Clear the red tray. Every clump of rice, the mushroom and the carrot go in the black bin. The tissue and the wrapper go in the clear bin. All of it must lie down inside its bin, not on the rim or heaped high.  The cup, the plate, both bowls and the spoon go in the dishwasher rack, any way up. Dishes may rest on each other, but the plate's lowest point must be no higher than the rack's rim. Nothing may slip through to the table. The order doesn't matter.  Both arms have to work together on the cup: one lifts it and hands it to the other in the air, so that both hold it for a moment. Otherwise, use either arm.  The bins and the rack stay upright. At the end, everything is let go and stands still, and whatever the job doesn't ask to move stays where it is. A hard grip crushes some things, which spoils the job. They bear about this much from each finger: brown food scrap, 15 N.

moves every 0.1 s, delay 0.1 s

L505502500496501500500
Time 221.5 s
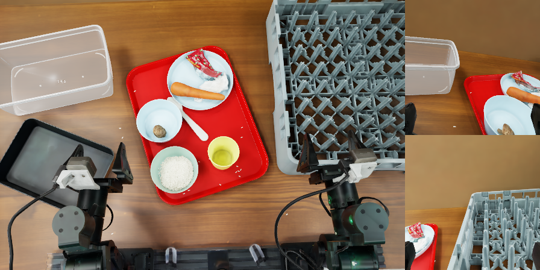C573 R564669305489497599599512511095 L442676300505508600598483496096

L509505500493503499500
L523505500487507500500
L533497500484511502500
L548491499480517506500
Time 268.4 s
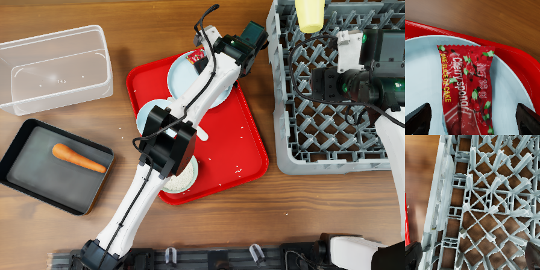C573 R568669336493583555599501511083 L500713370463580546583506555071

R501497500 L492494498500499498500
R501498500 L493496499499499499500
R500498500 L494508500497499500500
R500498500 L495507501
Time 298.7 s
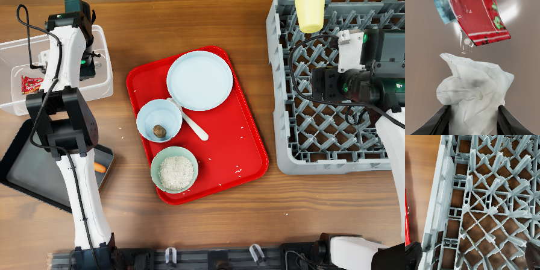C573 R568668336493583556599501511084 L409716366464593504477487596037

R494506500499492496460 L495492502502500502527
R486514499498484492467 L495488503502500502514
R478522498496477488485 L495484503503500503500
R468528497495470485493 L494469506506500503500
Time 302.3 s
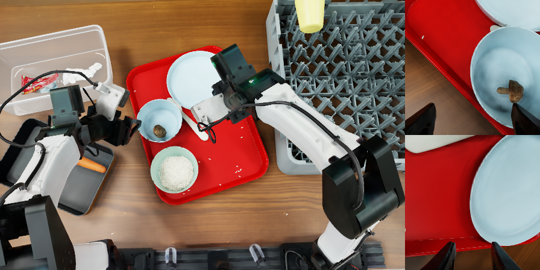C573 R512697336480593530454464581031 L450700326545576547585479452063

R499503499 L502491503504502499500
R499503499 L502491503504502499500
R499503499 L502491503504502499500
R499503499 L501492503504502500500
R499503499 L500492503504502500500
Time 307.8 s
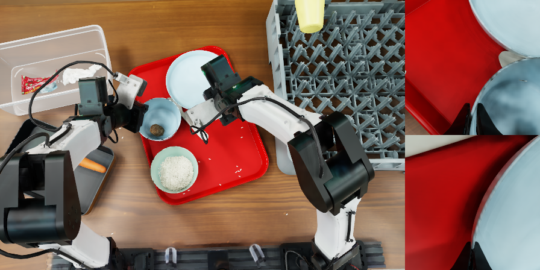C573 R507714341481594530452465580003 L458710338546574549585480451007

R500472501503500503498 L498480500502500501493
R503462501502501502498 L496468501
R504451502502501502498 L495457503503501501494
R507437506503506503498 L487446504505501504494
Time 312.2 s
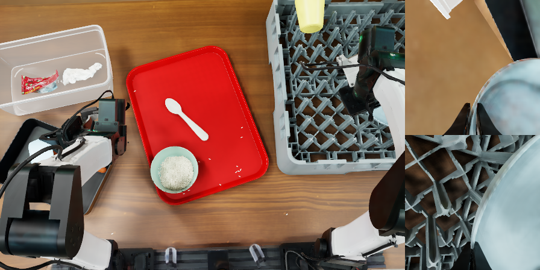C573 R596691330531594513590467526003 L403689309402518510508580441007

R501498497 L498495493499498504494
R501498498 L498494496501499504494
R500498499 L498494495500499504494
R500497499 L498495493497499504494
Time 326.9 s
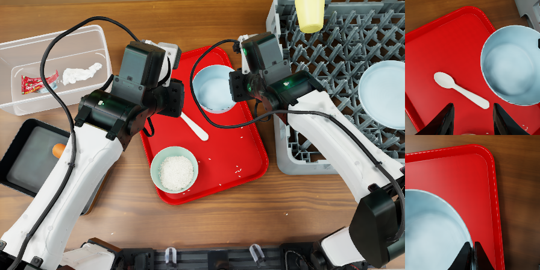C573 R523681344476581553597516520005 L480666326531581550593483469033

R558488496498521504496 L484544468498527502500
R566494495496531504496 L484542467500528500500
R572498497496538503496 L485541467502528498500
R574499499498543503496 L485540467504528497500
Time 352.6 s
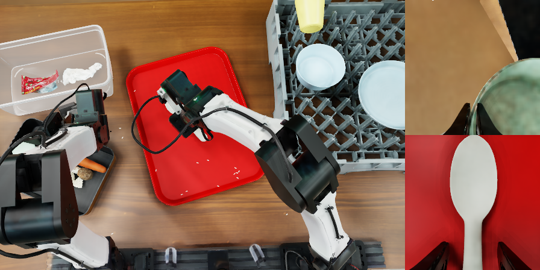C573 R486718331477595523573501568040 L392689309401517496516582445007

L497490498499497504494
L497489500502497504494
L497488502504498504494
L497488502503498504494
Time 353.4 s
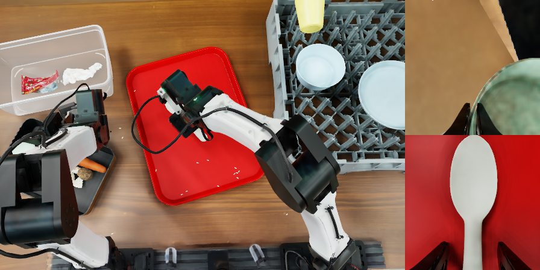C573 R486718331477595523573501568040 L392689309401517496516581444007

L497489499500497504494
L497490498500497504494
L497489500502497504494
L497488502504498504494
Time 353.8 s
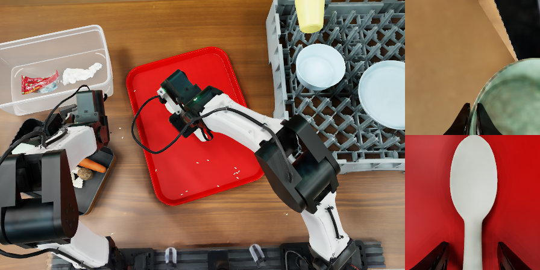C573 R486718331477595523573501568040 L392690308402517496516580442007

L497488502503498504494
L497488501502498504494
L497489499500498504494
L497489499500498504494
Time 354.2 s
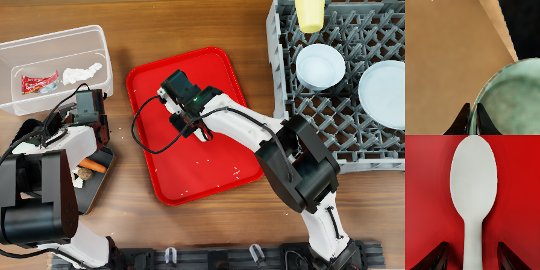C573 R486718331477595523573501568040 L392689309401517496516582445007

R500500500500500500460 L497489499500498504494
R500500500500500500460 L497490498500497504494
R500500500500500500484 L497490497500497504494
R500500500500500500488 L497489498501497504494
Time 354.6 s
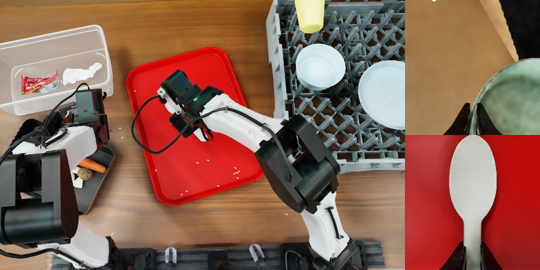C573 R486718331477595523573501568013 L392689309401517496516581443007

R499496501501500501488 L497489500502498504494
R499492502502500501488 L497489501502498504494
R497479504504501504490 L498488499502498503494
R495465506506501506490 L498488497501498503494
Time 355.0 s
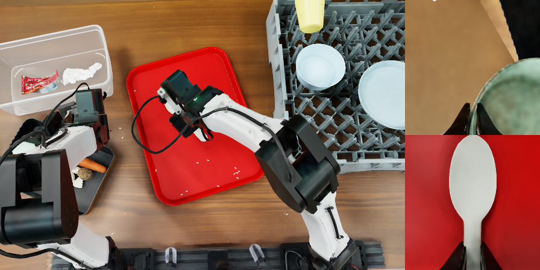C573 R486718331477595523573501568013 L392689309401517496516581444007

R498454505508501507490 L497482498506498500494
R500445506509502508490 L496476499511498496494
R514439504507505506490 L498466501518498490494
R527439502505508504490 L498456505527498485494
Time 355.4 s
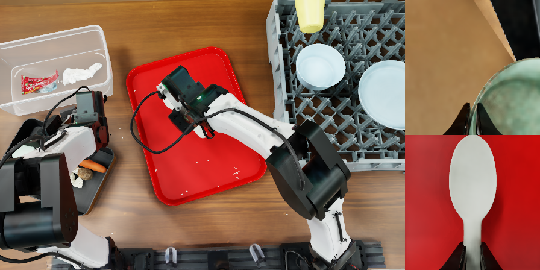C573 R486709331474592527573501568013 L393689307402521496519578440007

R543434504504513503490 L510450508535499482494
R554428510505517503490 L523448509538501479494
R563431511505519503490 L544457513537504480494
R566435510505519502490 L562464517537507480494
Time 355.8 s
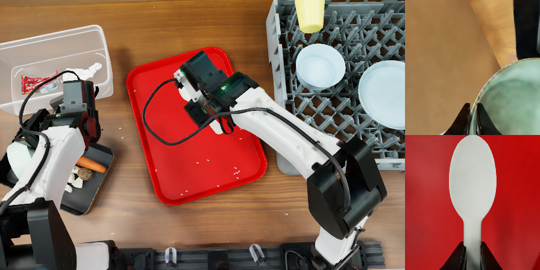C573 R502689330477593529581501559013 L400675306409541506536584460007

R571448509505519502490 L574477519534508479494
R573458509505519501490 L577484518533507478494
R579471508505519501490 L580489518529506477494
R582483505503518500490 L581492517525505476494
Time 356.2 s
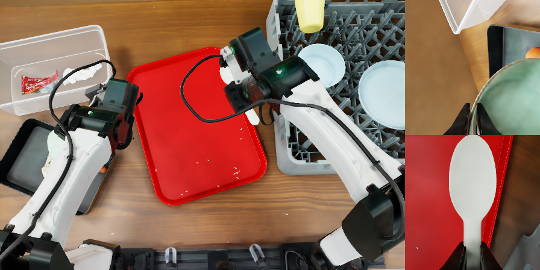C573 R523678332482592534590502543013 L423673311420553527546584471007

R584490502502517499490 L583492517523505475494
R583492500501516499490 L584494516519505474494
R582493500501514499490 L585493514516506473494
R581493501501514500490 L586491513514506473494
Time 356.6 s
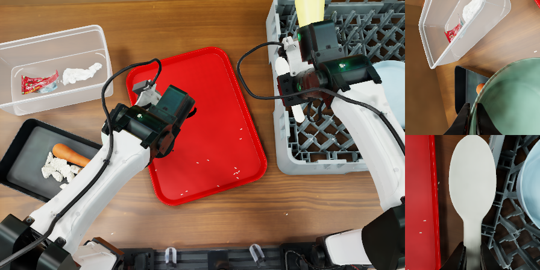C573 R555677334493593536598500519013 L455673316442565549564574479007

R581495503500513500490 L586491512510507473494
R581496505499513500490 L588492512508507472494
R580496507500514500490 L589491512506508472494
R580496510502514500490 L589491510503508473494
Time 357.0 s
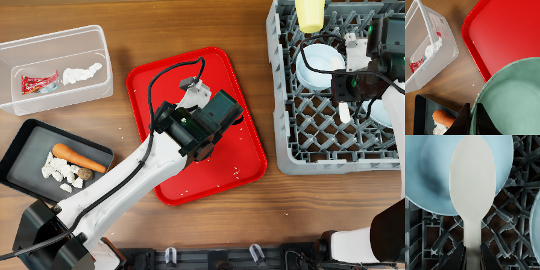C573 R584677334500594533600500499013 L484673319467573560579556476007

R575500507502515500490 L589491509500509473494
R570504506502515500490 L589491508499509473494
R556515504501513500490 L589491507496509474494
R547523504501512500490 L590491506494510475494
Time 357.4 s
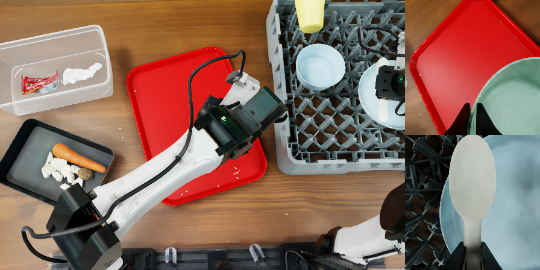C573 R607682334506595531598501480013 L513673322494579561588534465007

R532526503501509500490 L591491507493510475494
R522529500500507501490 L591491506492511475494
R511528496498505502490 L587494505490511475494
R505525494497503502490 L582497504489511475494
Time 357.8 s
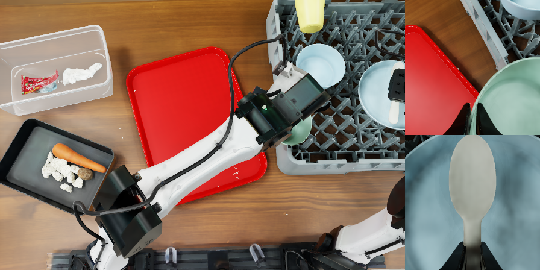C573 R615690335508595531596501473013 L541674325520582554588509454007

R505511498500503501490 L567508503489510478494
R507500503502502500490 L554516502490510481494
R508497504502502499490 L534525500491507487494
R507497504502502499490 L520528500493505492494
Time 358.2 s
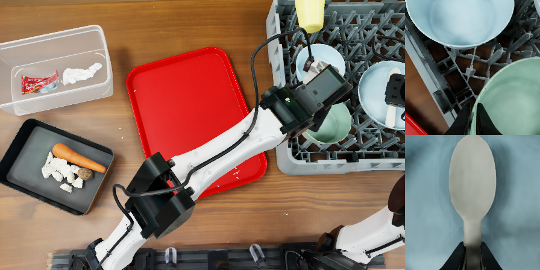C573 R615692334507595530596501473013 L560682326540581543583487445007

R507497504502502500490 L506525498495502497494
R507497504502502500490 L496526498496501501494
R507497504502502499490 L497513502498500500494
R507497504502502499490 L500499505
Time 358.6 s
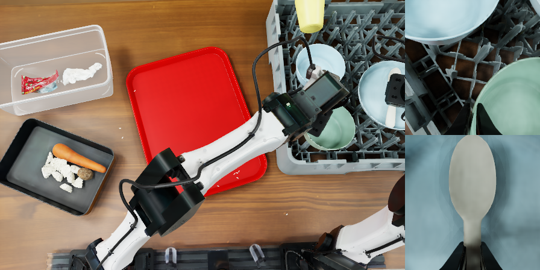C573 R615692334507595530596501473013 L562688325544581539581483444007

R507497504502502499490 L499497506
R507497504502502500490 L499497506
R507497504502502500490 L499497507
R506497504 L499497507
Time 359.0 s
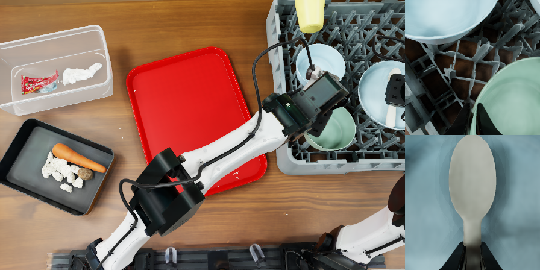C573 R615692334507595530596501473013 L562688325544581539581483444007

R506497504 L500497507
R505496505 L499497507
R505496505 L500496507
R504496505 L500497507
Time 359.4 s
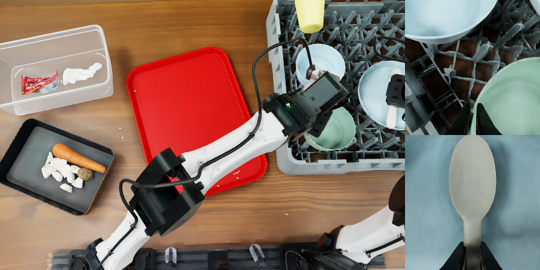C573 R615692334507595530596501473013 L562688325544581539581483444007

R504496505 L500497507
R504496505 L500497507
R504496505 L500497507
R504496504 L500497507
R504496504 L500497507
R503496503 L500497507
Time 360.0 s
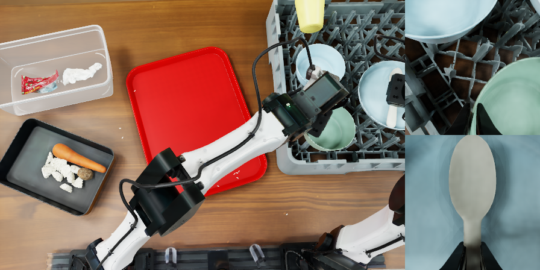C573 R616692335508595530596501472013 L562688325544581539581483444007

R503496503 L499497506
R503496503 L499497505
R502497503 L499497504
R502497503 L500497503
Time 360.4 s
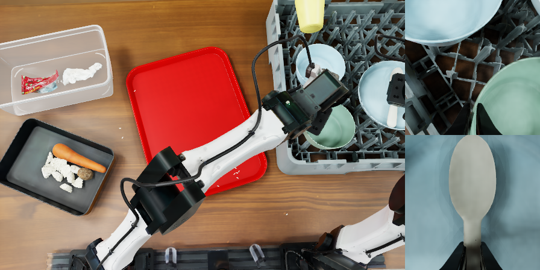C573 R616692335508595531596501472013 L562688326544581539581483444007

R502498502 L500497503
R502498502 L500497503
R502498502 L500497502
R501498502 L500497502
R501499502 L500497502
R501499502 L500497502
R501499502 L500497502
R501499502501501500520 L500497502501499499534
R501499502501501499520 L500497502501499499534
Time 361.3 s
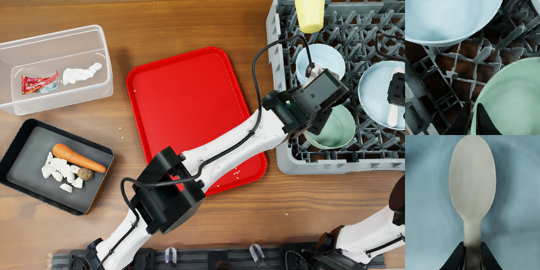C573 R616692335508595531596501472016 L562688326544581539581483444018

R501496501501501499516 L499493502501499498521
R500494499 L499488501
R499485497502500499500 L497474499503500497500
R498475495503500498500 L495459498504500495500
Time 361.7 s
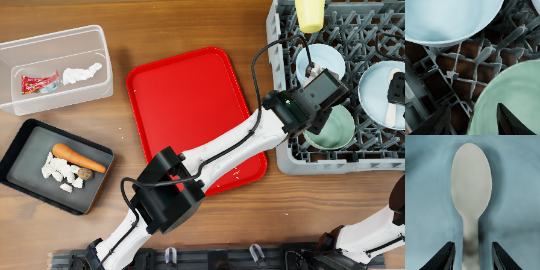C573 R616691335508595532596501471032 L561688326543582538581483444039

R497467491 L493448495503500495500
R496458490503500498500 L492437493504499495500
R494448484504500497500 L488425490505499493500
R492444480504500497500 L483420486505500493500
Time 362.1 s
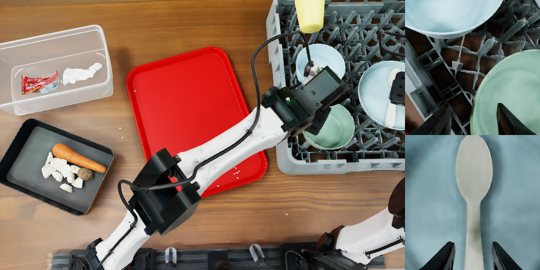C573 R615686332507595529596502471032 L559683324541584537582484445039

R488446472504500497500 L476425480505500494500
R486450470505500497500 L472431477505500493500
R486462471504500497500 L471443477504500494500
R487471474504499498500 L471459477503500497500
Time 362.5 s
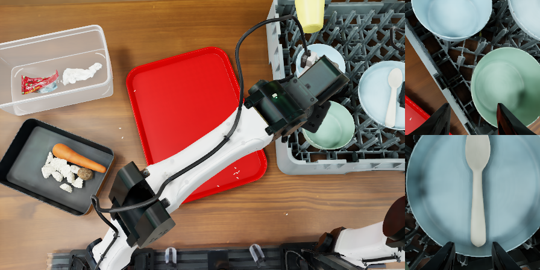C573 R611672324508595530596502471032 L552664320544581539581482444039

R493487485501499499500 L484485486501500500500
R497498494 L495505494499499502500
R498503496 L498510496
R498503496 L498509496
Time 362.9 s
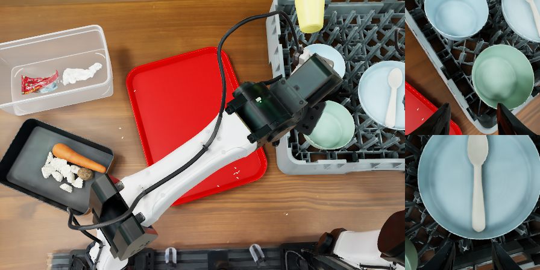C573 R610667321509594533596501470032 L548657317546579540581481444039

R498503496 L498509496
R498503496 L498509496
R498503496 L498509496
R498503496 L498509496
R498503496 L498509496
R498503496 L499506497
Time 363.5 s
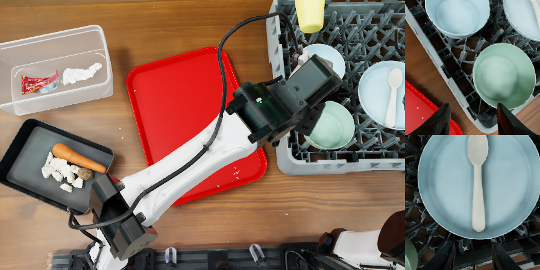C573 R610667321509594533596501471032 L548659317545580540582482445039

R498503496 L499502498
R498502497
R499501498
hold
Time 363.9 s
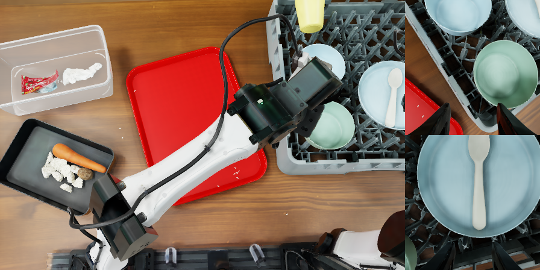C573 R610668321509594532596501471032 L548660316545580540582482445039

hold
hold
hold
L500498499
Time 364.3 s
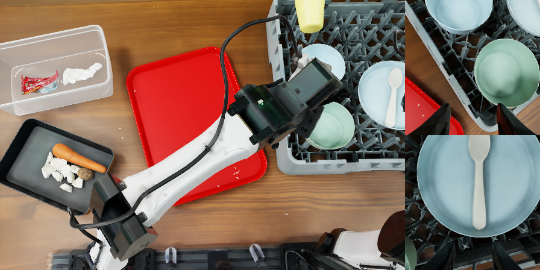C573 R609668321508594532596501471032 L547660316544581539582482445039

L500498500
L500497500
L500497500
L500497500
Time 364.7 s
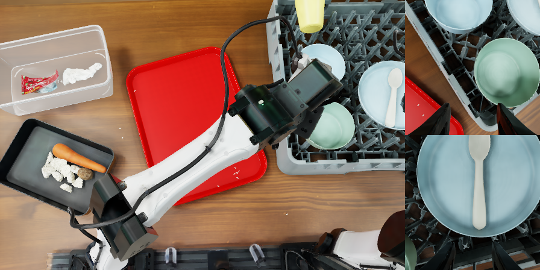C573 R609668321508594532596501471032 L547660316544581539582482445039

L500497500
L500497500
L500497500
L500497500
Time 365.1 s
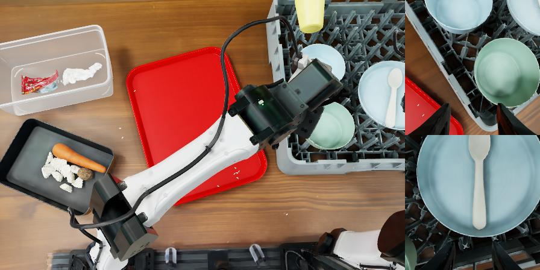C573 R609668321508594532596501471032 L547660316544581539582482445039

L500497500
L500497500
L500498500
L500498500
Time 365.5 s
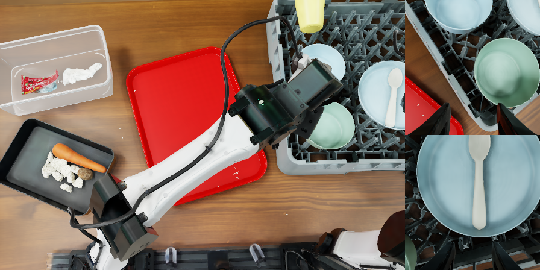C573 R609668321508594532596501471032 L547660316544581539582482445039

done
